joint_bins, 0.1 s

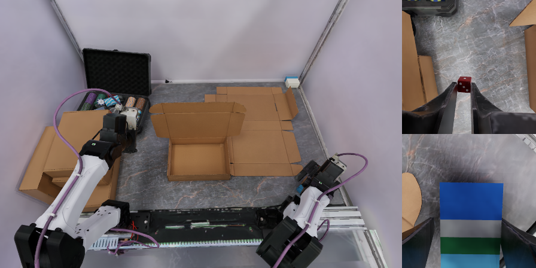R joints -46 37 11 -23 4 4, 128 -445 25, 42 -51 -75, -77 -63 0, 78. L joints -11 55 45 -36 -6 0, 261 273 159, 69 -3 -72, -11 -99 -7, 15. Camera -160 26 866, 54 -2 -84, -3 -100 1

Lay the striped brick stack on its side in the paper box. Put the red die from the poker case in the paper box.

127 128 127 129 127 127 191 119 130 127 132 123 123 0
